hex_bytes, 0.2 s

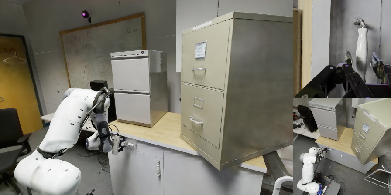R -186 667 1082, 68 41 61, -20 90 -38, 40. Camera 586, -1 24 97, 100 5 0

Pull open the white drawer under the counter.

8008008087F57FB8068BE
